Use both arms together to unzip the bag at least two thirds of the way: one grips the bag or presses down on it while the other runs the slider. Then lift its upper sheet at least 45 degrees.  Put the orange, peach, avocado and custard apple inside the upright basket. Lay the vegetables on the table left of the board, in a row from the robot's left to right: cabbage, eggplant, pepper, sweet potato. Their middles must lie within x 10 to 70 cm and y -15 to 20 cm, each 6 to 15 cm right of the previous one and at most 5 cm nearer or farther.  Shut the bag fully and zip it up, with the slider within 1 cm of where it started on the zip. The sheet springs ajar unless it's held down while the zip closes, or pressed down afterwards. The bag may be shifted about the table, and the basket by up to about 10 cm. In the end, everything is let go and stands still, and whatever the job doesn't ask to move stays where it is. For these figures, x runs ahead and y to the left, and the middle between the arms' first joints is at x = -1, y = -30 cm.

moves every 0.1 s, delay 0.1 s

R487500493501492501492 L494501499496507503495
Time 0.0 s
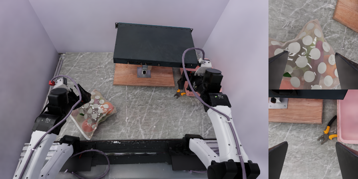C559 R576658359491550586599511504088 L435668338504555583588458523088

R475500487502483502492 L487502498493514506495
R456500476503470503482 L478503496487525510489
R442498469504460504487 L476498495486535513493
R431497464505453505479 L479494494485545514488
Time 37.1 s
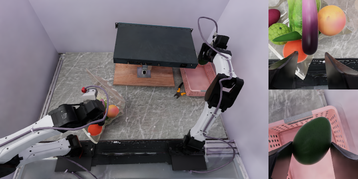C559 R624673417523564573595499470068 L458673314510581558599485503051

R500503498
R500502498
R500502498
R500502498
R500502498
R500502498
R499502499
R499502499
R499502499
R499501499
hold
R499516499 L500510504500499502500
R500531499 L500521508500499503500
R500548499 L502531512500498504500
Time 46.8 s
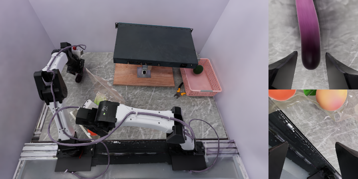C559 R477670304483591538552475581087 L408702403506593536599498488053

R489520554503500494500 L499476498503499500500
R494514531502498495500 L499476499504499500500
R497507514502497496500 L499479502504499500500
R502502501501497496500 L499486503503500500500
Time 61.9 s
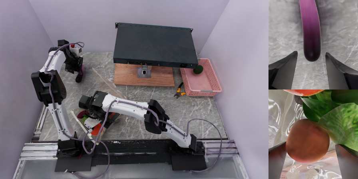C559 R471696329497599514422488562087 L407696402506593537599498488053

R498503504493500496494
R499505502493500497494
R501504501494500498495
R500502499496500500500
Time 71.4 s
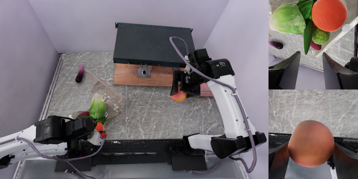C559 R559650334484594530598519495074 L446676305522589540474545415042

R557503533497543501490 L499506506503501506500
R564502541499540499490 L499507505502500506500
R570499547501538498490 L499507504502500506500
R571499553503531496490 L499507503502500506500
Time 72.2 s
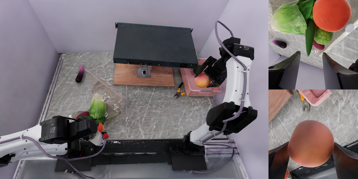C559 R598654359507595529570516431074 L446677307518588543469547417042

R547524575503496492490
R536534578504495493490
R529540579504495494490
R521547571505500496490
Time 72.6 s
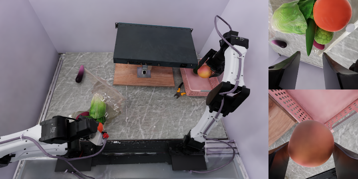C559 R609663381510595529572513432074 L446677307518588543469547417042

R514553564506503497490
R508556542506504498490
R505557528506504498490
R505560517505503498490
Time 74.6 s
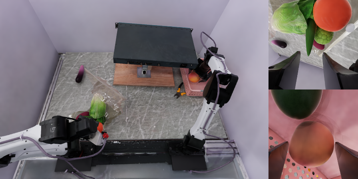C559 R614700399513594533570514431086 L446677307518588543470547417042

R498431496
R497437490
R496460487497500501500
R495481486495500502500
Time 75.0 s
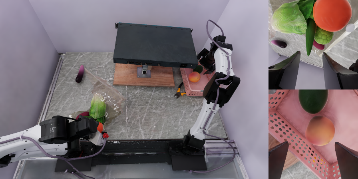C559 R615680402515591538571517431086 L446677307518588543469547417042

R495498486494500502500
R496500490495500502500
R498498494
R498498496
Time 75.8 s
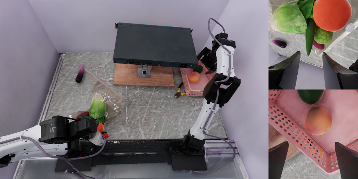C559 R614677398514593534570515430086 L446677307518588543469547417042

R500502502
R500502501
R500502501
R500504501
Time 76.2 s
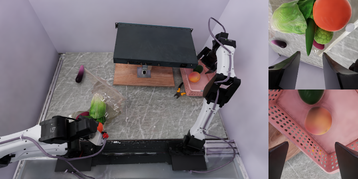C559 R614676398514593534570515430086 L446677307518588543469547417042

R500504501
R500494485498499500500
R500482470497499500500
R501468445496500500500
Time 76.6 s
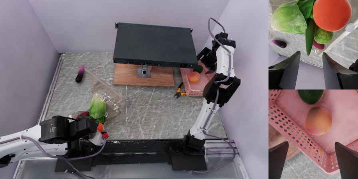C559 R614677398514593534570515430086 L446677307518589543469547417042

R501453425495500500500
R499441413497501499494
R496439410499501500494
R478450415499496500485
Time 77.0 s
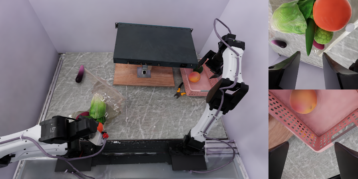C559 R613669383513595529569512429084 L446677307518589543469547417042

R464461422498492501489
R448468436500484500483
R437470446502478499490
R426471459505469498484
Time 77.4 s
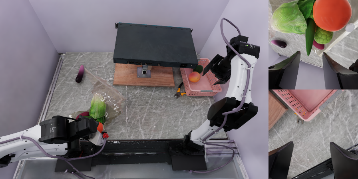C559 R604652359514594532573512433064 L446677307518589543469547417042

R423472466507465497490
R419473471509459496484
R415474474511454495490
R411473475513450495485
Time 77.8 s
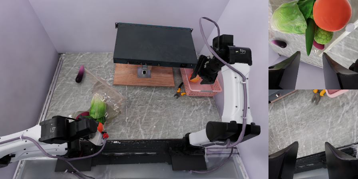C559 R578641350503590544593514465046 L446677307518589543469547417042

R411470476516448495491
R412467477518448496486
R412464477521449498491
R412465477522451499486
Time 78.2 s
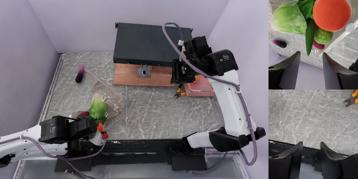C559 R548634341478584550597512522030 L446677307518589543469547417042

R411468479523453499491
R408475481522456499486
R406480482521458499491
R407487483520463500490
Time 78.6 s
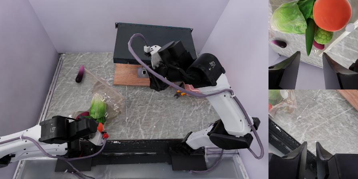C559 R523626331455576546576505565017 L446677307518589543469547417042

R408491484520467501495
R412501486518472500500 L494504505507503504500
R414506490517476500500 L487508511513506509500
R418518497515482499496 L482516519519509514500
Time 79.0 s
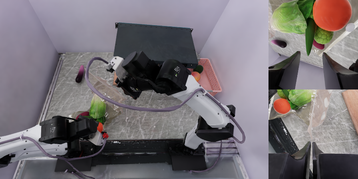C559 R491627322440572535543492590003 L445678307516588544468547418042

R422527503514486498500 L481518526522510516500
R431538510511492497500 L491522531519508511500
R437543516509495497500 L503524533514506506500
R449547522507500496500 L512521531510504502500
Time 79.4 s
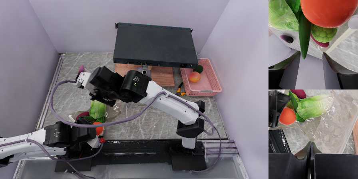C559 R468641320442575531527482595000 L438687312508583555455553428042

R457550525506504496500 L519517528507505499500
R468552526504508496500 L521508519505507497500
R475554526502510495500 L519502513504506497500
R482556525500514496500 L516499507503506497500
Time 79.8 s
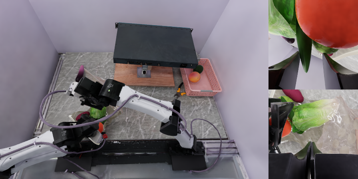C559 R457661325451580534527477594000 L439692318505580560454555430042

R488560524499517495500 L513500504502504497500
R487554526499515498500 L511501503501503497460
R485548530500513499500 L509502502500503497460
R486539529501509501500 L508502501500502498471
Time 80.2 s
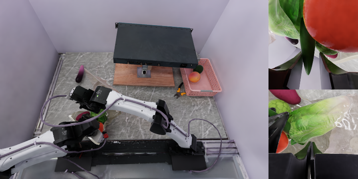C559 R453678328460585536534477591000 L441692319507579561453557432030

R487530526502507503500 L505501500500502499484
R492520519503504505500 L503500500500501499484
R494514514503503505500 L502499500500500499484
R498510511502503504500
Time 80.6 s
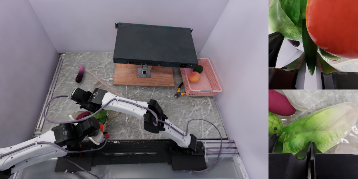C559 R449692333464586537538477590000 L442693320509579561453557433017

R500505510502503503500
R501504510502503502500
R502504510502503501500
R502504509501503501500
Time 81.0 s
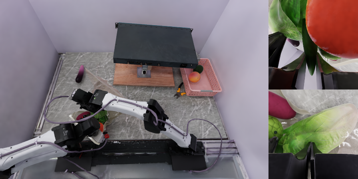C559 R449692334462585538539477589000 L442693320509579561453557433017

R502504509501503501500
R503504509
R503504508
R503504508
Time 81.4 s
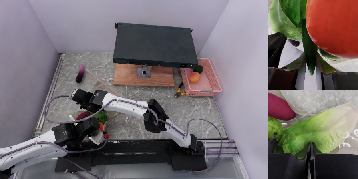C559 R448692334461584538539478589000 L442693320509578561453557433017

R503504508
R504504508
R504504508
R504504508
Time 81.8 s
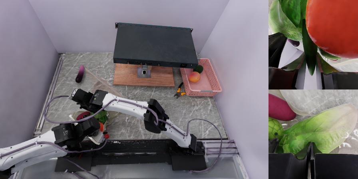C559 R448692334461584538540478589000 L442693320509578561453557433017

R504504508
R504504507
R504504507
R504504507
R504506507
R504509507
R504509507 L497496500
R504509507 L495493499
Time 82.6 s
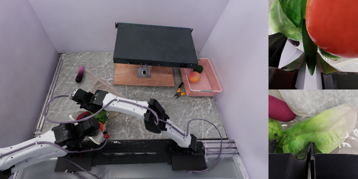C559 R448692334460583539540478589000 L442692320509578561453558433017

R504509506 L492490498
R505509506 L490489498
R506510504500501497500 L488489497
R508511503499501496500 L487489498
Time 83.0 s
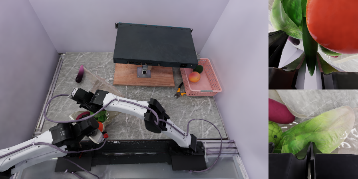C559 R447692335459582540541478588000 L441690319510578561454558433017

R509512501499500495500 L486487497499502503490
R510512500498500494500 L485485498500502503490
R511512500498500494500 L482482498500502503490
R511512500498500494500 L480480498500502503490
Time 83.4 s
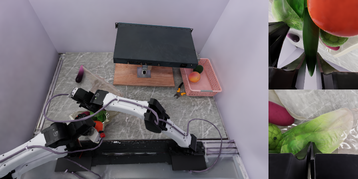C559 R446692336458581541542478588000 L438686319511579561455559432017

R510512500498500494500 L477478498500502503490
R510512500498500494500 L477477498501503504490
R510512498498500494500 L477476498501504505490
R509512497498499494500 L480476497500506506490
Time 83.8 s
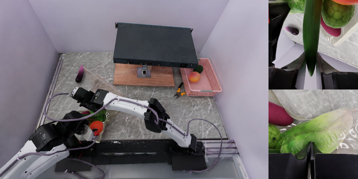C559 R447692337458581541543477588000 L431679318510578561459560431017

R508511496498499495500 L485470498500507506490
R506510496499499496500 L491465497499509505490
R504509497499499497500 L498464496497511505490
R504509497499499497500 L500466495495510505490
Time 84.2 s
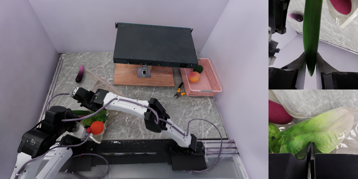C559 R448692337460582541542477588000 L425666318507575566461563433017

R504508497499499497500 L503482495494510504490
R504508497499499497500 L503497494494508504490
R504508497499499497500 L501509493494505503490
R504509497499499497500 L501512493494504503490
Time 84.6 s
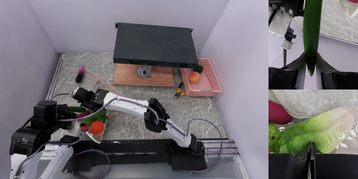C559 R448692337460582541542477588000 L425657319509575565456562435017

R504509497499499497500 L500510494495503502490
R504508497499499497500 L500509495495502502490
R504508497499499497500 L499509496496502502490
R504508497499499497500 L499507498497501502490
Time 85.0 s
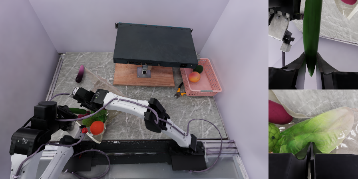C559 R448692337460582541542477588000 L425658317510577563454559434017

R504508497499499497500 L499506499
R504508497499499497500 L499505500
R504508497499499497500 L499505500
R504508497499499497500 L499503500
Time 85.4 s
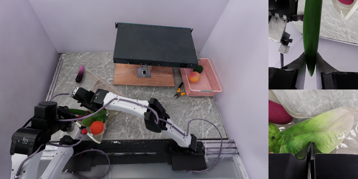C559 R448692337460582541542477588000 L425659317510578562452558434017

R504509497499499497500
R504508497499499497500
R504508497499499497500
R508495493499499497500 L495499500500498501490
R513481488499499497500 L491498500500496502490
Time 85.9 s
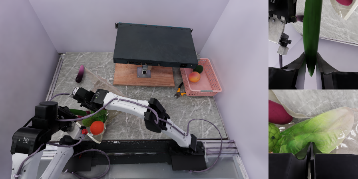C559 R448692337460582541542477588000 L425659317509579561452557434017

R521474482499496498500 L487497500500494503490
R528466477499493500500 L487496499500494504490
R533464472499489503500 L485495499500493505490
R528463470499486508500 L482493499501491505490
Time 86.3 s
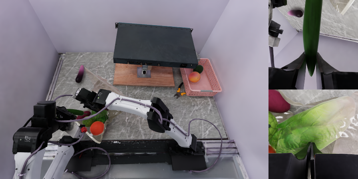C559 R456693334466586538540476589000 L422660317503580560455555430017

R516455472501484515500 L476491499500485503490
R504445476502482522500 L472490499500481501490
R488442485504486524500 L479491501499480490490
R477446491504489523500 L488492502500480481490
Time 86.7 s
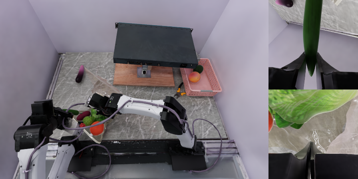C559 R472695326470590531530479593000 L416660317494581558463552423017

R470454497505493520500 L499494504502480468490
R473462498504494517500 L509497507504481459490
R477464498504495515500 L515498507506479453490
R478464497503495514500 L519497509507479451490
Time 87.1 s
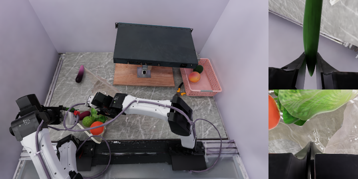C559 R471690325461587529526480594000 L408662316498585552506552415017

R480465497503496513500 L520498520505476451490
R484469498503497511500 L518498531502473452490
R488476499503499509500 L517503554497475457490
R491487500502499505500 L512506574495477463490
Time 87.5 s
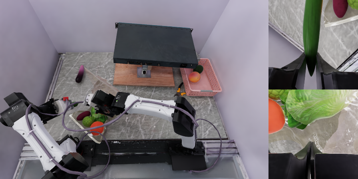C559 R468684325452583529526481595000 L410666320523582552547538420017

R494496499 L512507591496478472490
R498501499 L511507600497477480490
R499503500 L511506602501475486490
R501505500 L509503602504474491490
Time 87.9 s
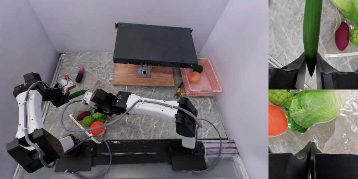C559 R466681325448580530526481595000 L415676343540581543565509424017

R501505500 L506507603506469492490
R502506500 L506510605508466493490
R502506500 L509514607512462492490
R502506500 L513514609515459491490
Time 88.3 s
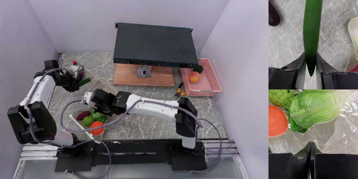C559 R466680325448580530526481595000 L420686368535581547580500441017

R502506500 L512516603517458493490
R502506500 L510517597517458494490
R502506500 L504519576517467496490
R502504500 L498522557516475497490
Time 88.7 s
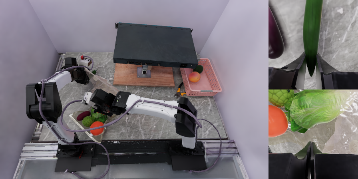C559 R466681325448580530525481595000 L426703390520579557595498469017

R502503500 L494514540515484498490
R501501500 L493511529513489499490
L495505518510493499490
L496502511506495500490
